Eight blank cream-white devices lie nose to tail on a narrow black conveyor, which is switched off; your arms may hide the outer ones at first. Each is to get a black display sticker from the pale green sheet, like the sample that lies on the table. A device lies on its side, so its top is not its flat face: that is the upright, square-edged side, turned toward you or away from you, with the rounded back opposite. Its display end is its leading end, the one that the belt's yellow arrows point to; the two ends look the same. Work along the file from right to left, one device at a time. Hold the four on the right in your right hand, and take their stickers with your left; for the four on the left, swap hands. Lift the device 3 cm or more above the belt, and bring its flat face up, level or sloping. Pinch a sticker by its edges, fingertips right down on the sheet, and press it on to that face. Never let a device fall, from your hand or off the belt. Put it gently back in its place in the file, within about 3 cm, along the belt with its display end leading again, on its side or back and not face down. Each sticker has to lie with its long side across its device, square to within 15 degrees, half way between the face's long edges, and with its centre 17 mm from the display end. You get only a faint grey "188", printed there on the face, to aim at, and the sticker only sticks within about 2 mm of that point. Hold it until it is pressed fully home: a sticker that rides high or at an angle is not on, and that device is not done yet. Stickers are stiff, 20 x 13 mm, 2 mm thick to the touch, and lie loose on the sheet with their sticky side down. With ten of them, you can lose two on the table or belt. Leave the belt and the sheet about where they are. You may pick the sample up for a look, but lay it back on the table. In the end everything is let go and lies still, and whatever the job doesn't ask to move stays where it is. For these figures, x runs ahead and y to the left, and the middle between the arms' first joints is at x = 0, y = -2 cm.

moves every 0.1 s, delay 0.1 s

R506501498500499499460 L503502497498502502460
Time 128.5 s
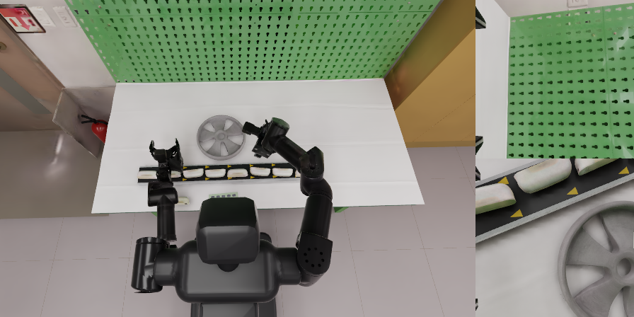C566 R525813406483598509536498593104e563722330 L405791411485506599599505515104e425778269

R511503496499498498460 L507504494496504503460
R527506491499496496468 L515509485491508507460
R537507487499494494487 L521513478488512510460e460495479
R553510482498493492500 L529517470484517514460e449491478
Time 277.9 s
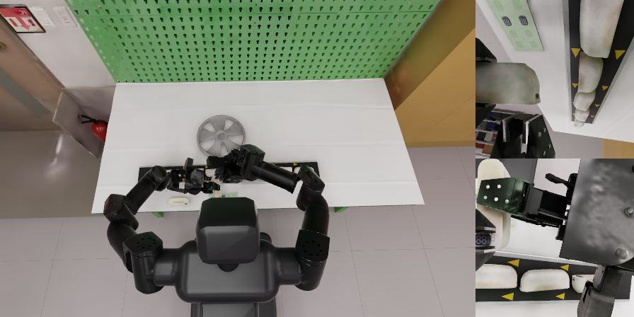C566 R470813365451587491481500598012e563742322 L472821352587549496549413509039e390750299

R495509497
R496508496
R497506496
R497505496
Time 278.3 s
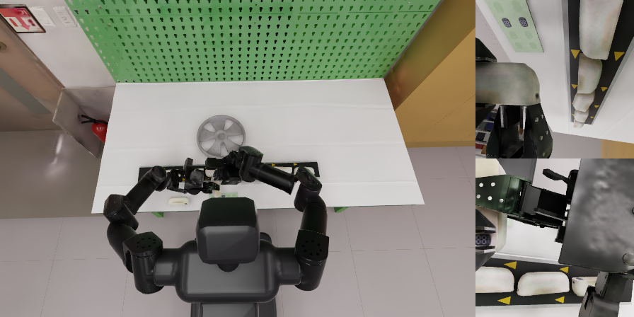C566 R469815365451587491481499598012e562743321 L471822352587549496550414510039e390750299

R498504496 L502498500
R498503496 L503498500
R498503497 L503498500
R498503497 L503498500
R499503496 L503498500
R499502496 L503497500
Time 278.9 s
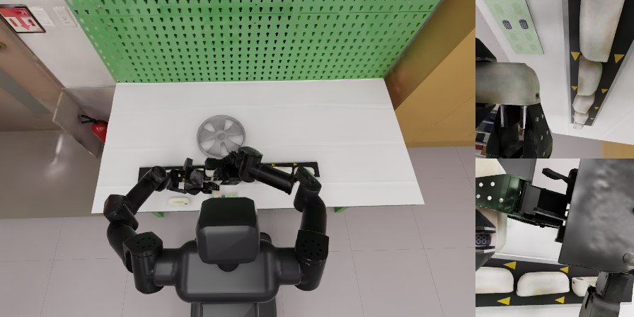C566 R469816365451587491481499598012e562743321 L471822351587550496550414510039e390750299

R499502496 L503497500
R499502497 L503497500
R499501497499499500514 L503497500
R500500498499499500514 L503497500
R501498498500499500511 L503498501
R501497498 L501499502
R502496498 L500499502
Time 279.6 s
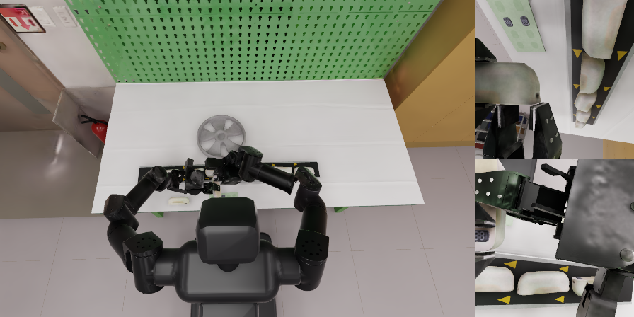C566 R469815365451587491480499598024e562743321 L472821351587549496549413510039e390750299

R504495498 L498500502
R507488499 L497502502
R511482501 L497503501
R511482504 L497504499
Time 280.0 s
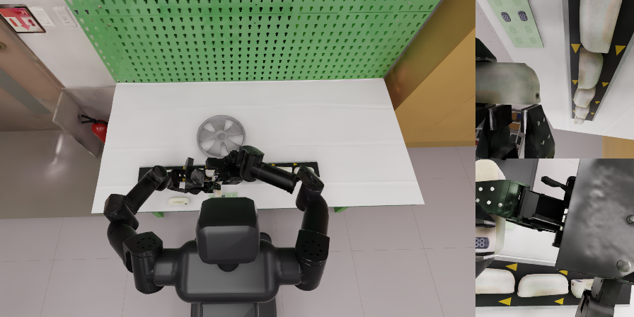C566 R471811364451587490479500598024e564741322 L472820352588548496548413509039e390750299

R510486504 L498504499
R506493502 L498503499
R503496501 L498502499
hold
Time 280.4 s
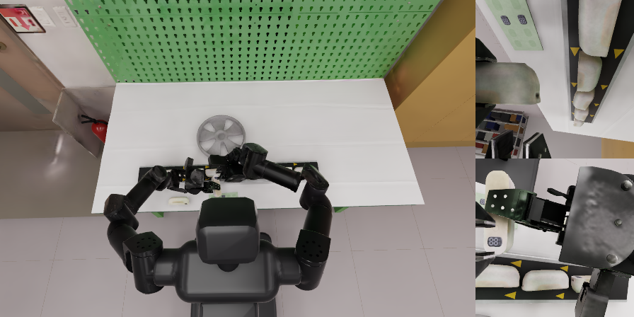C566 R474808365452587490480499598024e567739322 L472821352587549496549413509039e390750299

hold
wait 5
R506500500 L495501501501502501490
R511500500 L490501503502504503490
R521501500 L478501509505510506490
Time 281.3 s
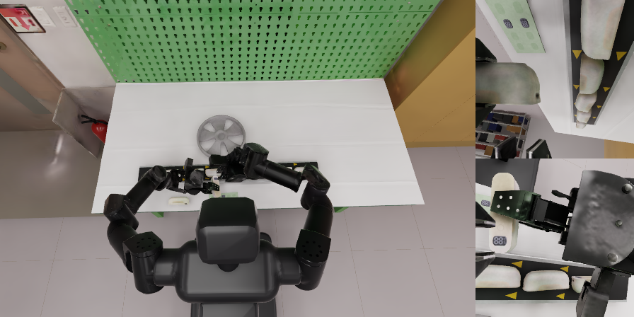C566 R476807365451587490480500598024e569739321 L469822351586551494551414507039e391748301

R528501500 L470500513508515508490
R528502500 L458500521511519511490
R524502500 L451499523513523513490
R513501499 L440500526515527516490
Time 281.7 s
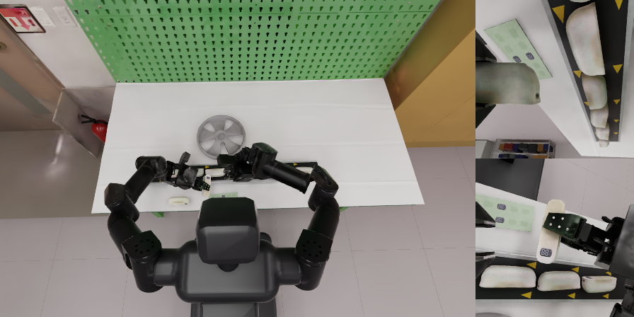C566 R485807366451587490479499598024e575738320 L452825355573565479562424481039e392740309

R506501500 L435501527516530517490
L429502528517532519490
L426503528518534520490
L425504527518534520490
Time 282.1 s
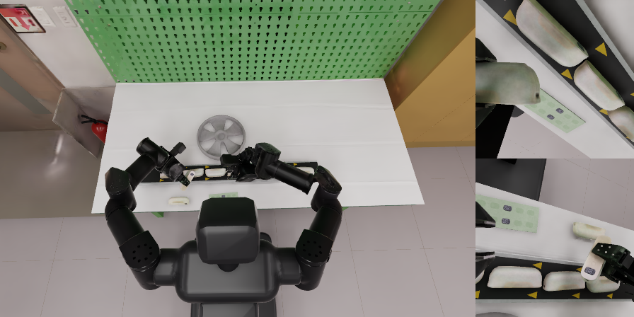C566 R486807366451587491480499598024e577738319 L422827365539587470560451437039e392730315

L425504525517534519490
L429504522515532518490
L432504521514530517490
L441504519513526515490
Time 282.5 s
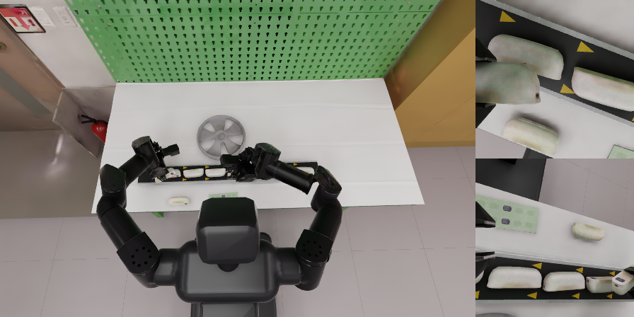C566 R486807366451587490480499598024e577738319 L392829373501598482531483406039e388725314

L448504516511523513490
L460508512509518510490
L467512510507514508490
L480516505504508505490
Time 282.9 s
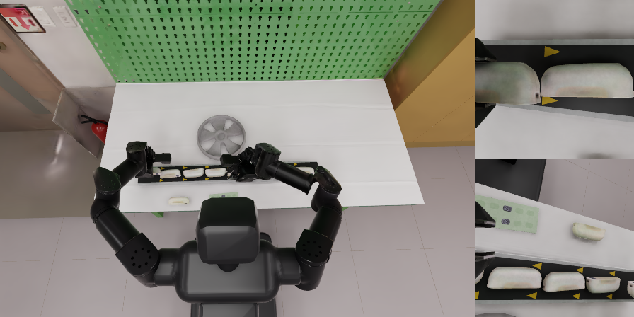C566 R486807366451587490480500598024e577738319 L374832379482598498505499400039e385725312

L490519501501504503490
L498521500
L500521500
L500519499
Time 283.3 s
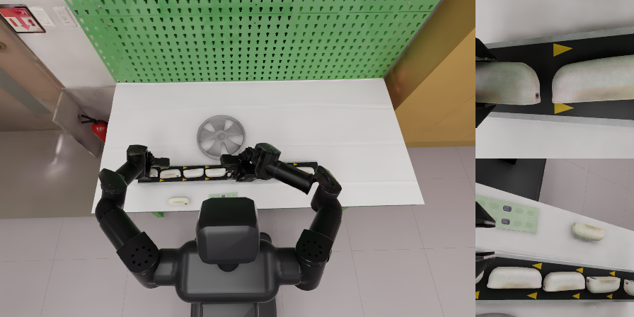C566 R486807366451587490480500598024e577738319 L371839379479598500502500400039e388729313

L502517500
L501512500
L502508500
L501504501
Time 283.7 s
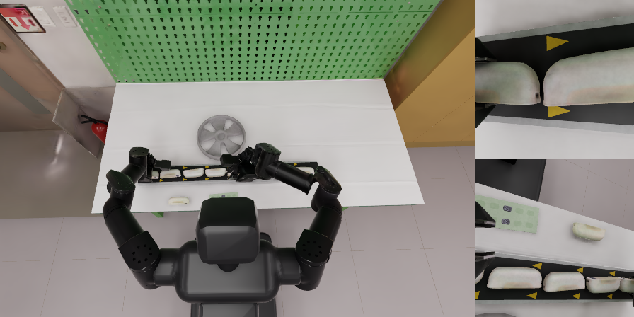C566 R486807366451587490480500598024e577738319 L371844379479598499502500400039e392734314

L502502501
L502502499
L503502499
L503502499
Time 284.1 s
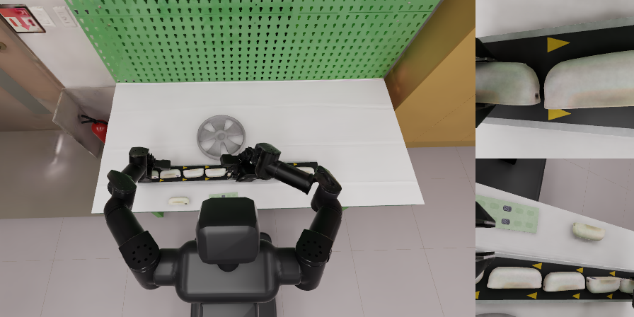C566 R486807366451587490480500598024e577738319 L371844379478598500502500400038e392734314

L503502499
L503502499
L503502499
L503502499500500499526
L503502499500500499526
L502501499500501499523
L501500500500501500508
hold
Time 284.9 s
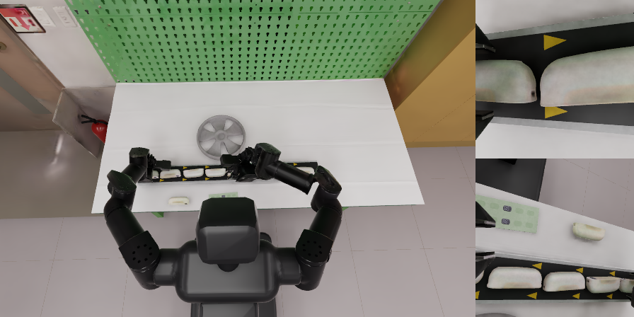C566 R486807366451587490480500598024e577738319 L372845379479598499501500400063e392734314

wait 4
L501499501
L500490501
L500482500
L499471501
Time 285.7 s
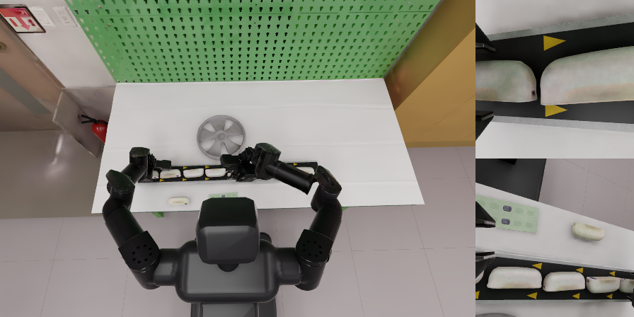C566 R486807366451587490480500598024e577738319 L372842379479598499501500400063e389731313

L500464501
L500462502
L500465502
L500476502
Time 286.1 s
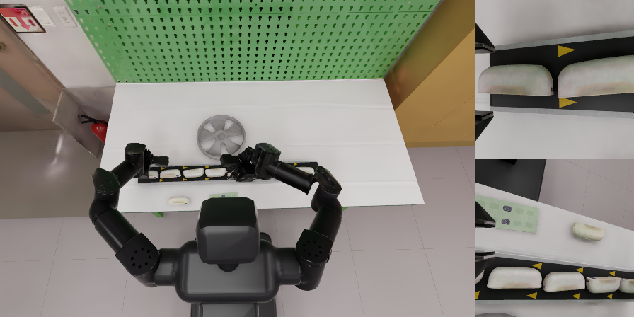C566 R486807366451587490480500598024e577738319 L372828379479598499501499400063e383723311

L500486502
L499495500
L498498499
hold
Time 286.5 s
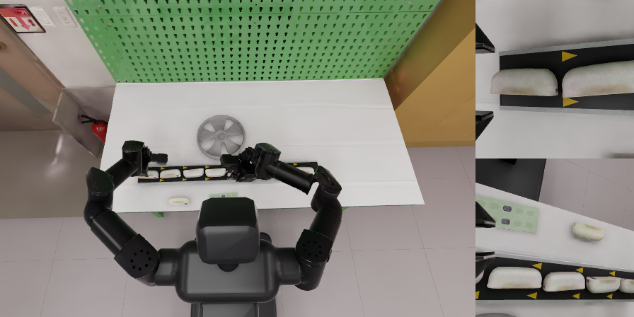C566 R486807366451587490480500598024e577738319 L372825379479598500501500400063e380720309

hold
hold
hold
hold
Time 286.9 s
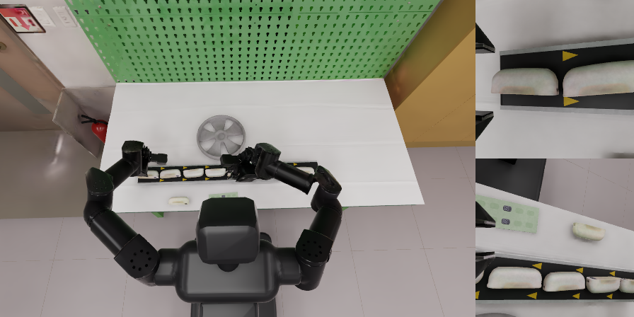C566 R486807366451587490480500598024e577738319 L372825379479598500501500400063e380719309

hold
hold
hold
hold
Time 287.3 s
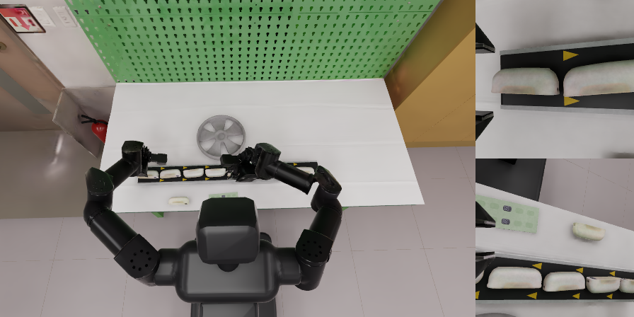C566 R486807366451587490480500598024e577738319 L371825379479598500501500400063e380719309

hold
hold
hold
hold
